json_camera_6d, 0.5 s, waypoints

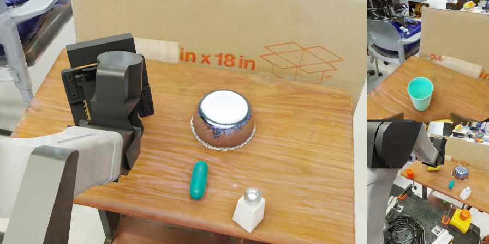R -126 -36 780, -27 -45 85, 96 -23 18, 74. Camera 639, 0 -64 -77
{"arm": {"position": [-0.126, -0.036, 0.780], "rotation": [-0.119, -0.864, -0.489, 0.957, -0.231, 0.177], "gripper": 0.074}}

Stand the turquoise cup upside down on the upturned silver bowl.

{"arm": {"position": [-0.134, -0.032, 0.786], "rotation": [-0.127, -0.866, -0.485, 0.946, -0.253, 0.204], "gripper": 0.074}}
